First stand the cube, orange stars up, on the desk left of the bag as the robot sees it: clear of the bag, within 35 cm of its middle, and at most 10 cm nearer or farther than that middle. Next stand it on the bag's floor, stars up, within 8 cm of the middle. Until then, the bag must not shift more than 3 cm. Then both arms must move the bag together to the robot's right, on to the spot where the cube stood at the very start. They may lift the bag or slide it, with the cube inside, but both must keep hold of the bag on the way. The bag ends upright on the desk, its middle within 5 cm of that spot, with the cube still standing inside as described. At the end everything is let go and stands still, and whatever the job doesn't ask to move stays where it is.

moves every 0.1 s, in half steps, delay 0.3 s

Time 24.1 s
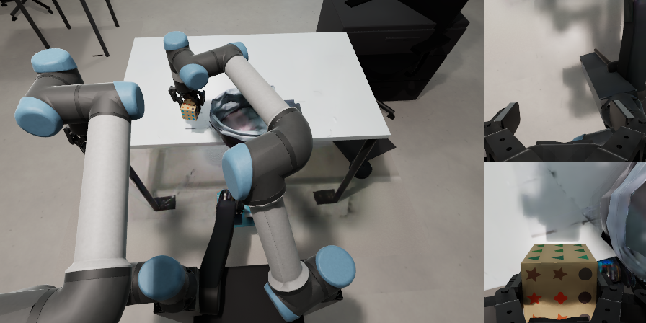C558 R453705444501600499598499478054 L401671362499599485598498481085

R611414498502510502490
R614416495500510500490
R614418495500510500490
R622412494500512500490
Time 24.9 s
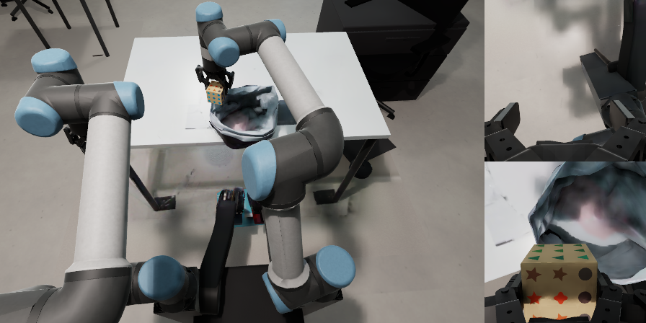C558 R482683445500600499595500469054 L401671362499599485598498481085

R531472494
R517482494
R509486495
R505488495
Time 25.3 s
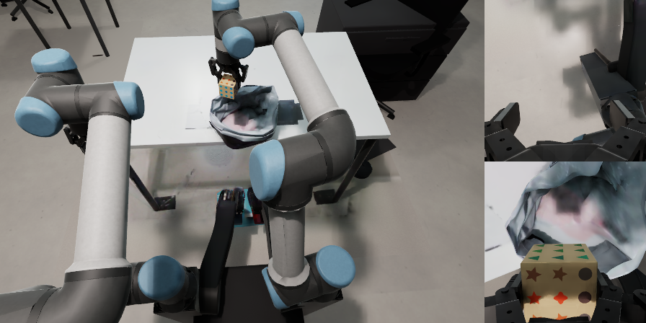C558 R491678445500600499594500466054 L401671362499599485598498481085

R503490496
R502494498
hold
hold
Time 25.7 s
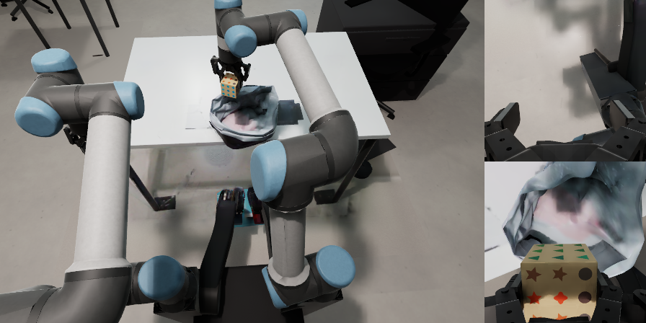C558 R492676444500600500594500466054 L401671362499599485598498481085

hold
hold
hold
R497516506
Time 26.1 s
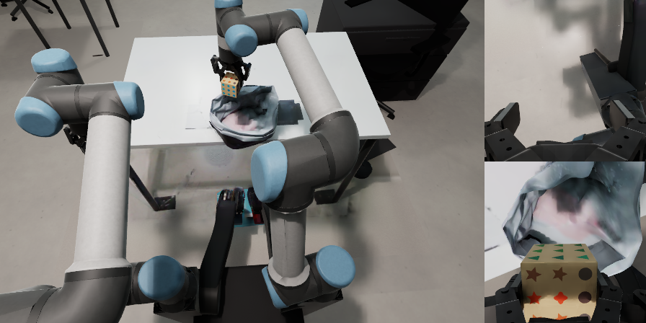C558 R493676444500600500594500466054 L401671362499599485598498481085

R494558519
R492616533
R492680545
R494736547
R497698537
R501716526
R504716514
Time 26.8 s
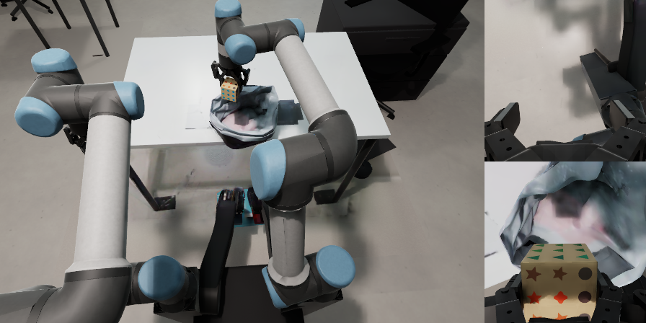C558 R492690448500600501594500466054 L401671362499599485598498481085

R506712503
R508678497
R505626495
R503580496
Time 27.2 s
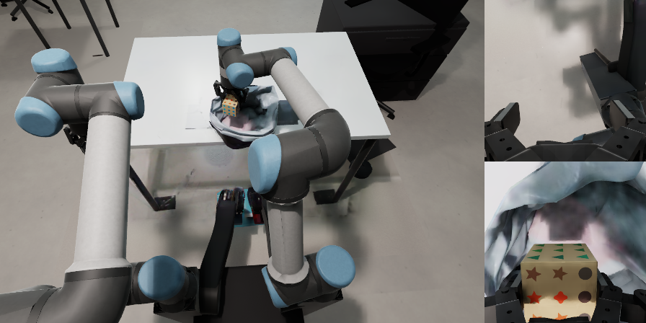C558 R492715451500600501594500466054 L401671362499599485598498481085

R502546498
R502526500
R502516500
R502512500
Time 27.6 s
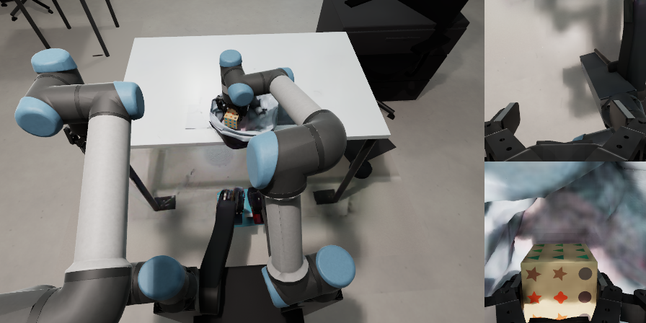C558 R492729450500600501594500466054 L401671362499599485598498481085

R500510500
R500506500
hold
hold
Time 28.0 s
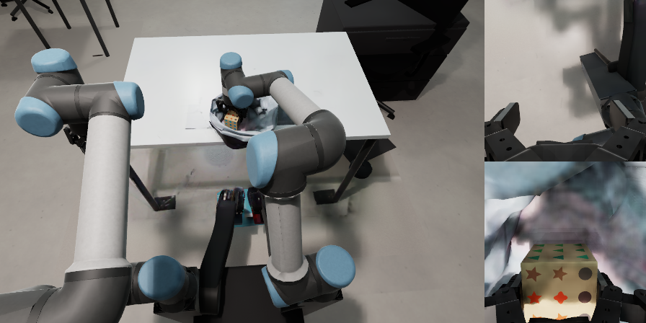C558 R493731450500600500594500466054 L401671362499599485598498481085

hold
hold
hold
R500506500
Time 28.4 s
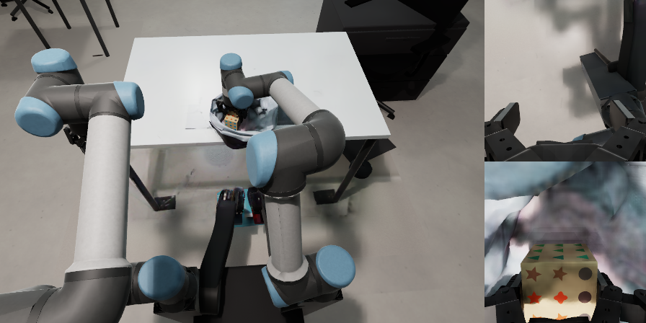C558 R493732450500600500594500466054 L401671362499599485598498481085

R500516500
R500524500
R500530500
R500526500
R500520500
R500512500500500500522
R500506500500500500522
R500502500500500500522
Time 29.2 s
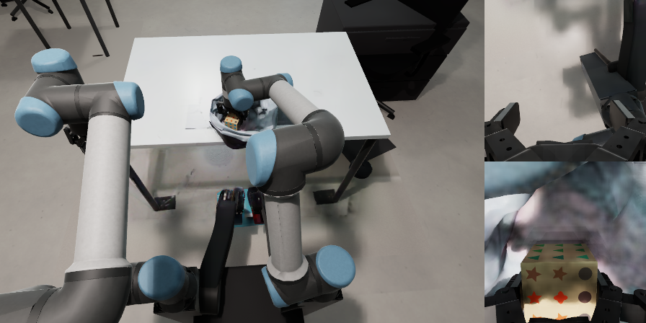C558 R493735450500600500594500466054 L401671362499599485598498481085

R500500500500500500522
R500472500500500500522
R500446498498500500508
R505420491496508503509
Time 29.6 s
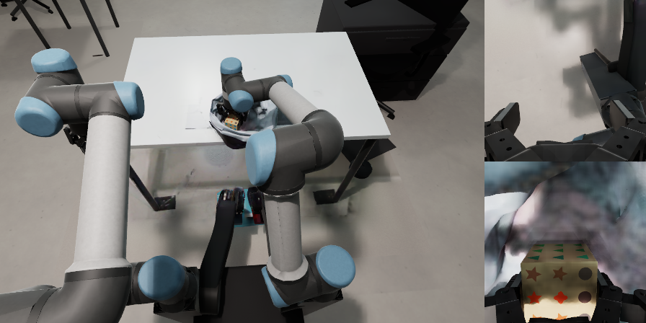C558 R493736450500600500594500466068 L401671362499599485598498481085

R510400485495516505509
R518396471491530507509
R527398458487542510509
R532406449483550512500
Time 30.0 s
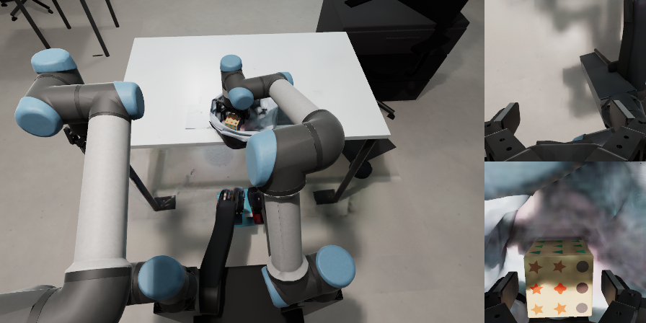C558 R493731450500600498594499465076 L401671362499599485598498481085

R533412445483554512500
R535416441481558513500
R536418439479560513500
R538424436480560515500
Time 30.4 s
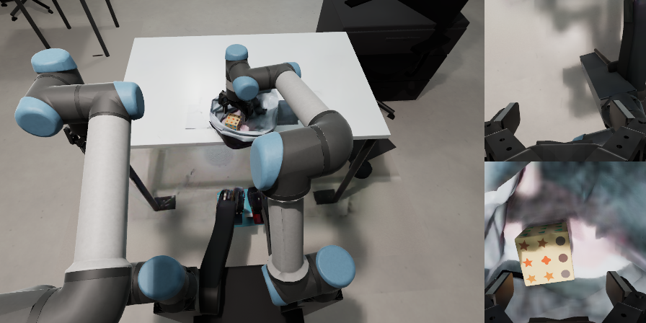C558 R496720445495600493586500449085 L401671362499599485598498481085

R538428434480562515500
R538434436480560515500
R536438437479560513500
R536442437479560513500
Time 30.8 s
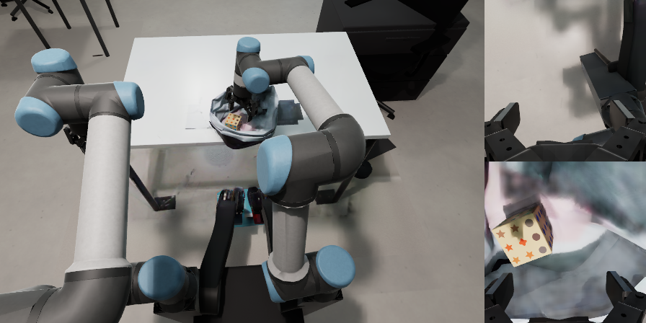C558 R501712438487598486571499429085 L401671362499599485598498481085

R536442437479560513500
R536444437479560513500
R536446437479558513500
R533450443481554513500
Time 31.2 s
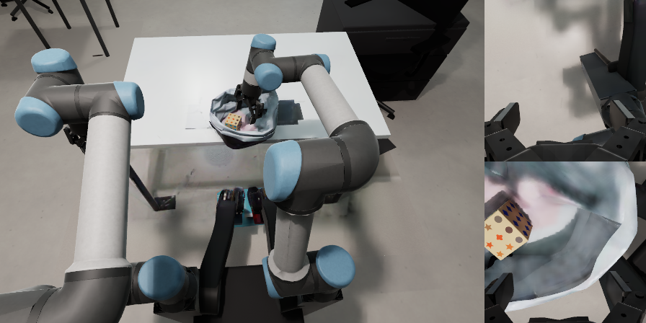C558 R505705430478596482551496414085 L401671362499599485598498481085

R529454448483548512500
R521466463489534508500
R513474474493522505500
R508482485496512503500
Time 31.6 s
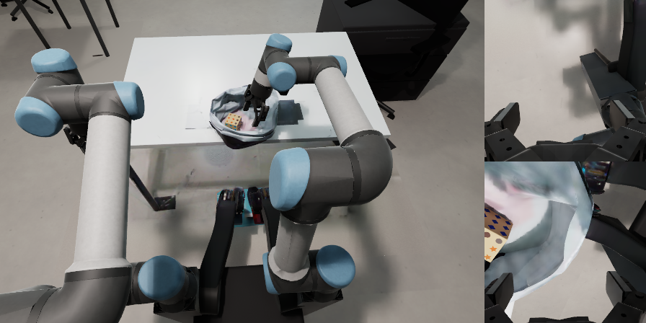C558 R509700424468593481530490405085 L401671362499599485598498481085

R503488492498506502500
R501490494
R501490496
R499492496
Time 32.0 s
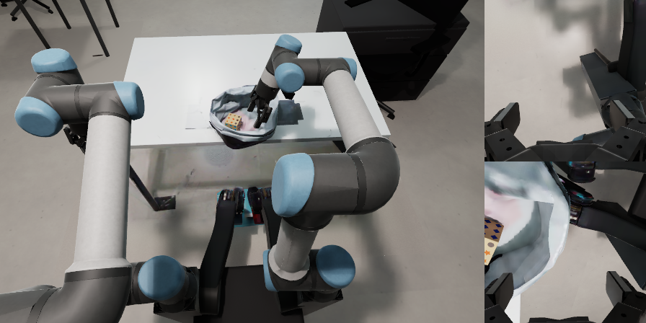C558 R511698421465591480521488403085 L401671362499599485598498481085

R500494498
hold
hold
hold
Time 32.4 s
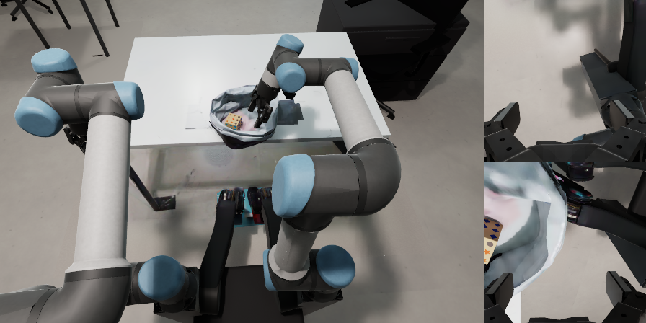C558 R511697420464591481521488403085 L401671362499599485598498481085

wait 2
L503500506
L509500519500494500500
L520500542498488498500
L533502570498480498500
L552504600496470497500
L569510626494462497500
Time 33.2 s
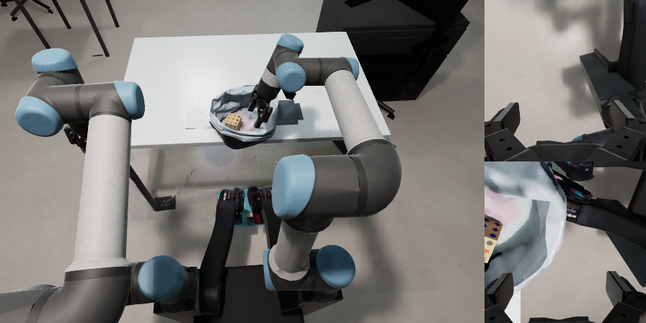C558 R511697420464591481521488403085 L402671363500599485598498483085

L588516650492454497500
L607524669490448497500
L625534683488444498500
L644544691484440498500
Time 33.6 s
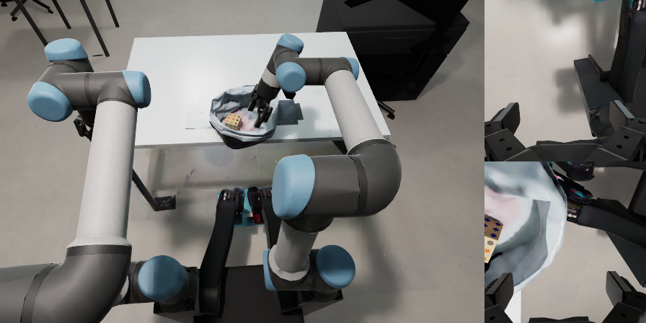C558 R511697421464591481521488403085 L408672375503598483600496496085

L661556693482436500500
L628546646486450500500
L638554643484450502500
L648562640482450502500
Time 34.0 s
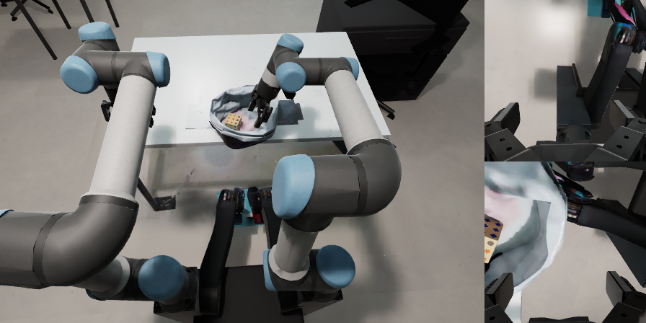C558 R511697421464591481521488403085 L423676397509597478598496520085

L666574643478446505500
L680586642477444507500
L683592633475444507500
L679594618477446509500
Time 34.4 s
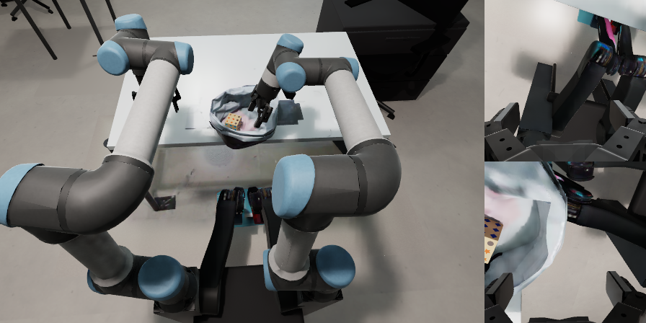C558 R511697421464591481521488403085 L440683415513596474591499541085

L667590601477452509500
L648582581481458509500
L621568563483468508500
L591550545489476506500
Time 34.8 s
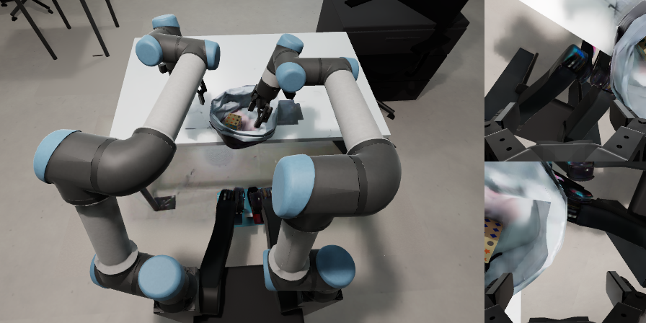C558 R511697421464591481521488403085 L461694430517593467579507561085

L560532528492486503500
L536518515496492503500
L519510510
L511504505
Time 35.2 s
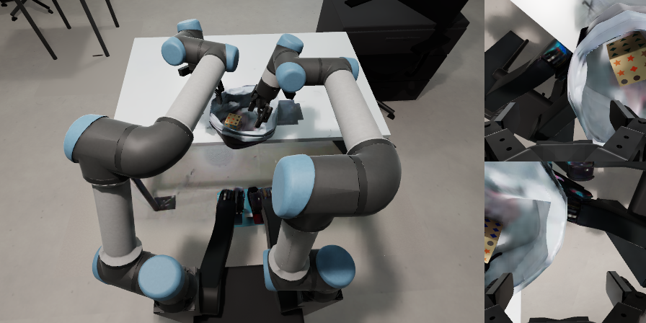C558 R511697421464591481521488403085 L474702437518591463570514570085

L506502503
L504502503
L504500501
hold
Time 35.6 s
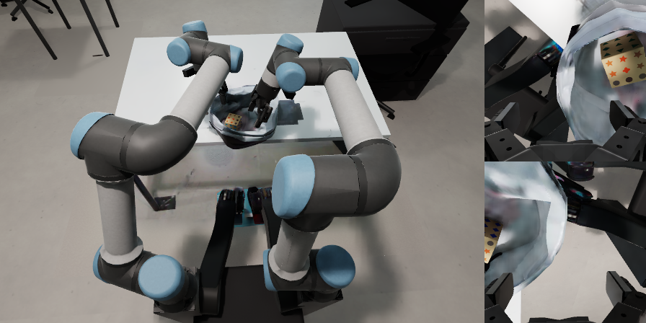C558 R511697421464591481521488403085 L476703438518591463569515571085

hold
hold
hold
hold
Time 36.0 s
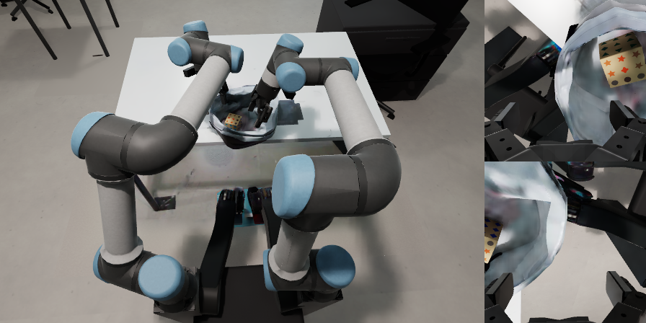C558 R511697421464591481521488403085 L477703438518591463569515571085

R504512499500500500485 L499508496500500500485
R506522501500500500485 L501514492500500500485
R508528501500500500485 L503518490500500500485
R510536503 L504522487
R513542504500502500492 L504524485500500500492
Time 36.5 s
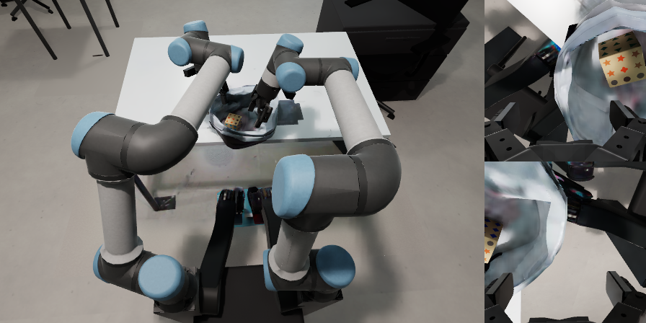C558 R511697420464591481521488403085 L477704438518591463569515571085

R515546504 L504526483
R515540504 L504522485
R515542504 L504522483
R515544504 L504524483
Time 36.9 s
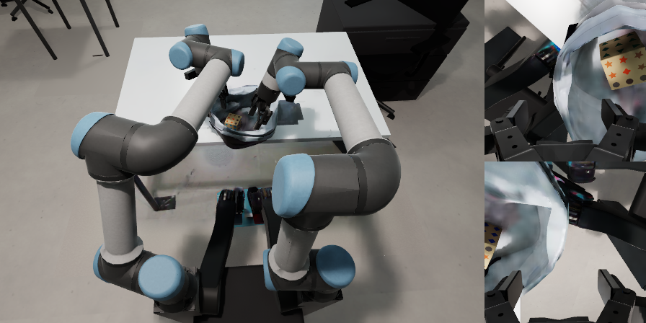C558 R512701421464591481521488403070 L477707437518591463569515571070

R515546504 L504526481
R510550503 L506530481
R508550501 L505532479
R504550499 L505532479
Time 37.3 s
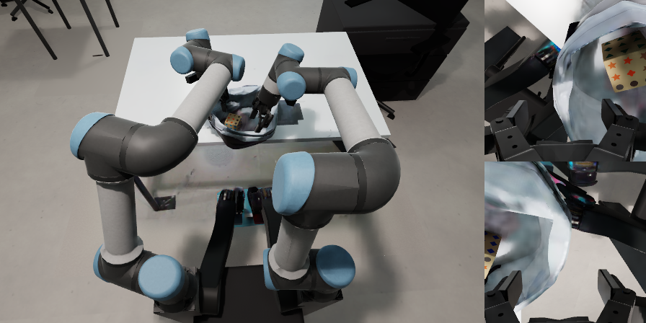C558 R513706421464591481520488403070 L478710436518591463569515571070

R502538498 L504526483
R500536498 L504524483
R496532497 L504524485
R493532495 L504524485
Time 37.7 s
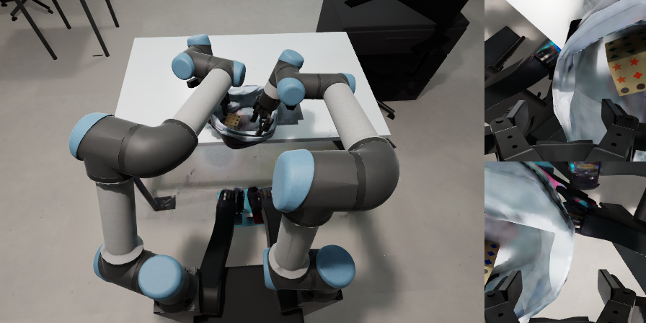C558 R514711421464591481520488403070 L479714434518591463569515571070

R491532495 L504524485
R491530495 L504524485
R491526495 L504520487
R491524495 L502518488
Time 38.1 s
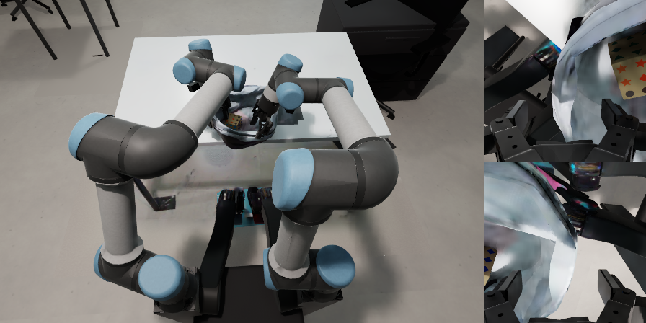C558 R513715421464591481520488403070 L479717432518591463569515571070

R493522495 L503516490
R493520495 L503514490
R494518497 L503514490
R494518497 L503512490
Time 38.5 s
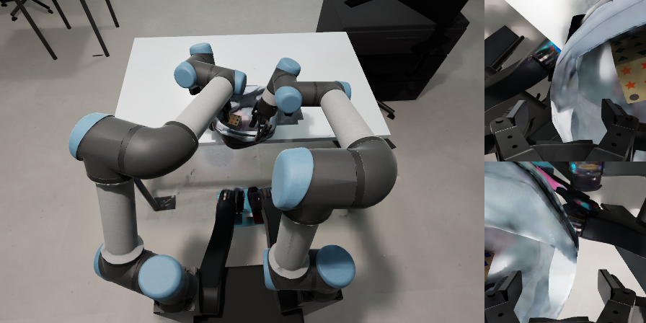C558 R512718420464591481520488403070 L480719431518591463569515571070

R494516497 L501512490
R494516497 L501510492
R494514497 L501508492
R494512497 L501506492
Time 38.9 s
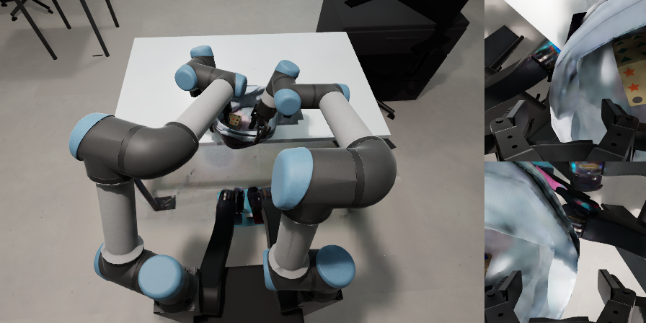C558 R512720420464591481520488403070 L480721430518591463569515571070

R496510499500500500460 L499504494500500500460
R496508499500500500460 L499502494500500500460
R498506498500500500460 L499500496500500500460
R498504498 L499500496
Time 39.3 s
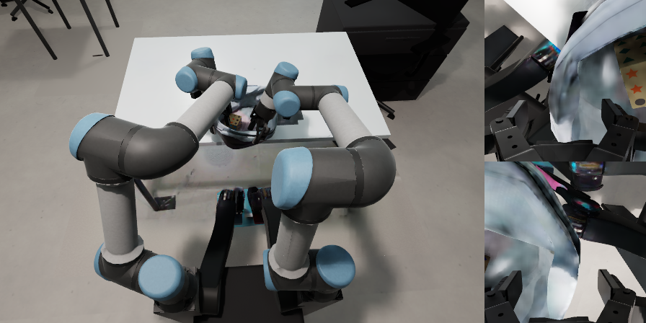C558 R511721420464591481520488403070 L481722430518591463569515571070

R500504498500500500460 L499498496500500500460
R500504500500500500460 L499498496500500500460
R500502500500500500469 L497498496500500500469
R500502500500500500469 L500500498500500500470
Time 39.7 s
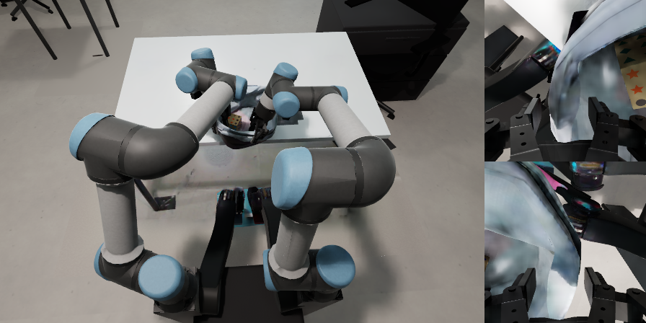C558 R511721419464592481520488403031 L481723430518591463569515571031

R500502500498500500470 L500500498500500500474
L500500500500500500482
L500500502500500500484
L500500502500500500484
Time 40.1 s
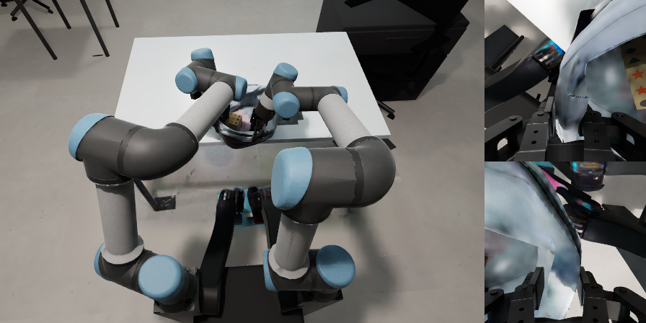C558 R511721420464592482520489403030 L480723429518591463569515571016

L500500502500500500484
hold
hold
hold
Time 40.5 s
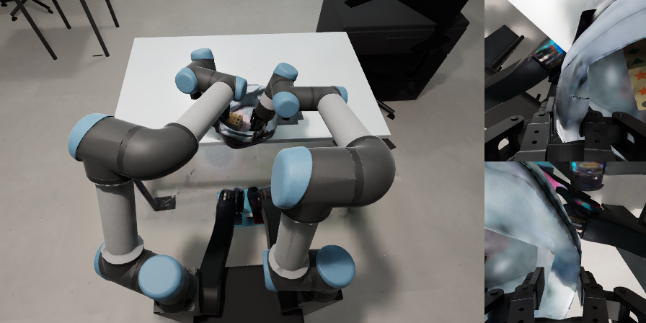C558 R511721419464591481520488403030 L480723429518591463569515571016

hold
R500496500 L500496502
R500492500 L500492502
R500486500 L500486502
R500482500 L500482500
R500484498 L500484500
R500486498 L500486500
R500488498 L500490500
R500490500 L500492502
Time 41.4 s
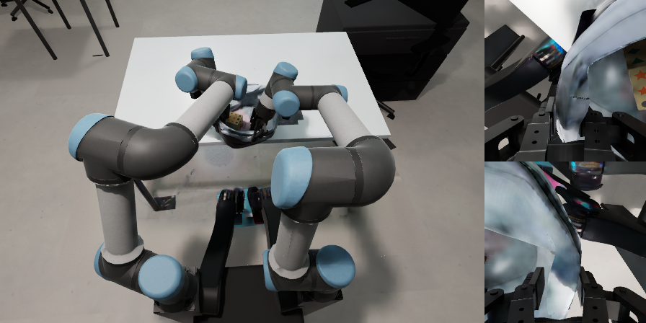C558 R511720420464591481520487403030 L480721429518591463569515571016

R500492500 L500492502
R500492500 L500494502
R500494500 L500496502
R500494498
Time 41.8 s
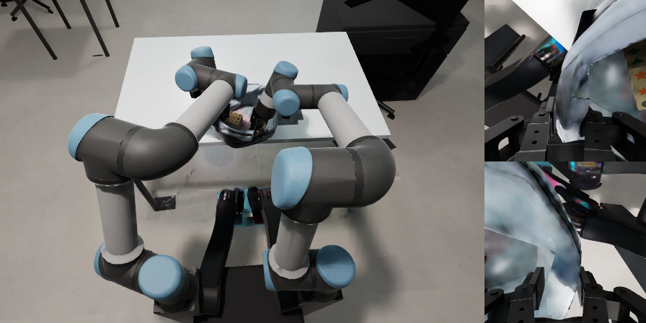C558 R511720419464591481520487403030 L480721429518591463569515571016

R500494498
R500494498
R512494500 L512498502
R524494501 L525498503
R531494502 L531498502
R538494501 L539500503
R545496502 L545502504
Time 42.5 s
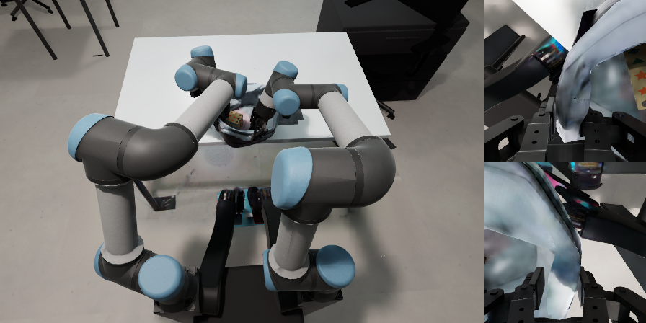C558 R511720420464591481520487403030 L481720429518591463569515571016

R549496502 L549504506
R551496501 L551506505
R544496500 L545506504
R544496500 L545506504
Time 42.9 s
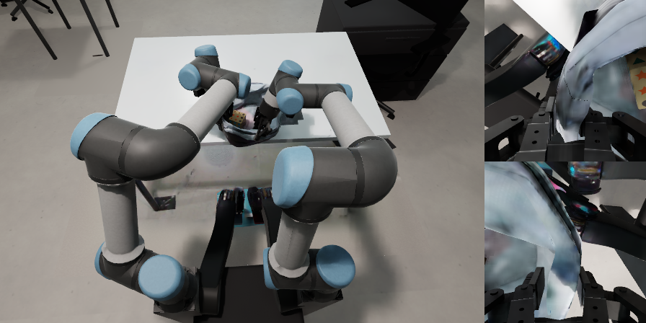C558 R516719420464591481520488403030 L485719430518591463569515571016

R544498500 L547506504
R549498502 L549506506
R551498501 L551506505
R551496501 L551506505
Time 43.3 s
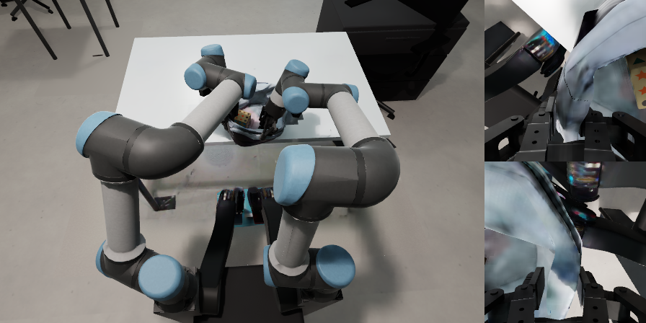C558 R521719421464591481520488403030 L490719430518591463569515571016

R551496501 L553506505
R553496501 L553506505
R553496501 L553506505
R553496503 L553506505
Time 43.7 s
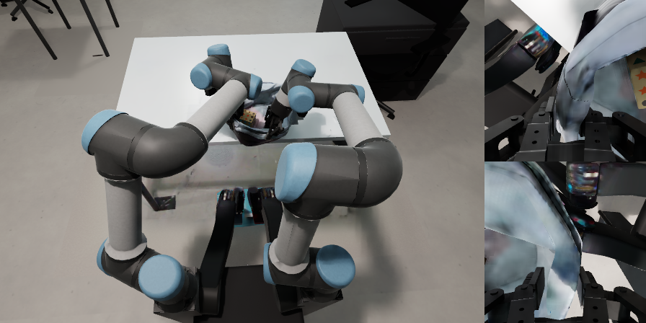C558 R527719421464591481520488403030 L496719431518591463569515571016

R547496502 L547506506
R547496502 L547506506
R547496502 L547506506
R549496502 L549506506
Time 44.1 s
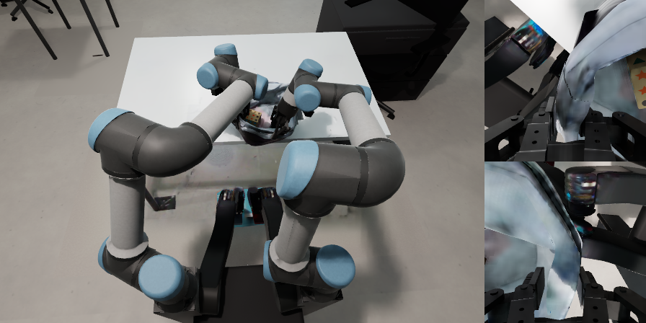C558 R532720422464591481520487403030 L502719431518591463569515571016

R551496503 L551506505
R545496502 L547506506
R547496502 L547506506
R547496502 L547506506
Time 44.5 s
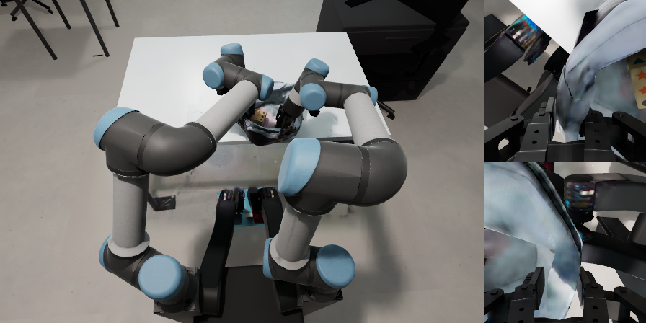C558 R538720422464591481520488403030 L507719432518591463569515571016

R549496504 L549508506
R551496503 L551508505
R551496503 L551508505
R551498503 L551508505
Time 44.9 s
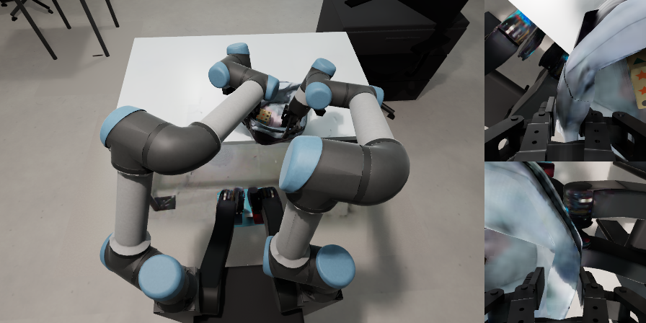C558 R543719422464591481520488403030 L512719432518591463569515571016

R551498503 L553508505
R551498503 L553508505
R553498503 L553508505
R545498502 L547508504
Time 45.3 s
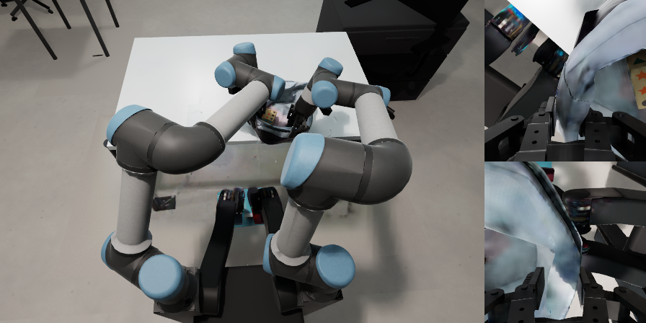C558 R549719423464591481520488403030 L518719433518591463569515571016

R545498502 L547508504
R547498502 L547508504
R549498504 L549508506
R551498503 L551510505
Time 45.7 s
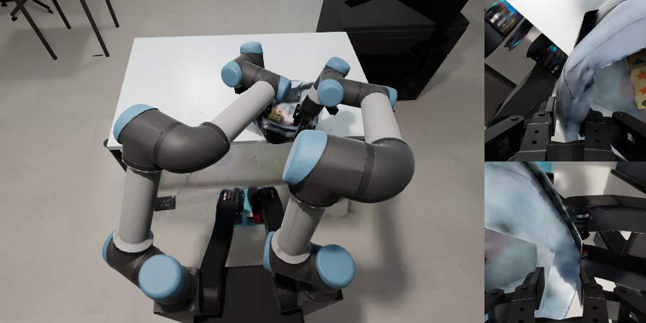C558 R554719423464591481520488403030 L524719433518591464569514571016

R545500502 L545510504
R545500502 L545510504
R545500502 L545510504
R547500502 L547510504
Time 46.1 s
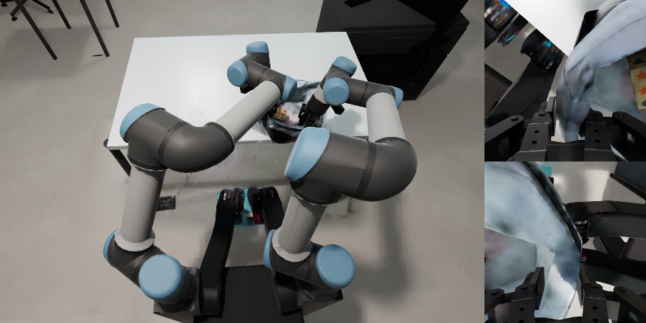C558 R560719424464591481520488403030 L529719434518591464569514571016

R551498503 L549508504
R545498502 L545508504
R545500502 L545510504
R545502502 L545512504
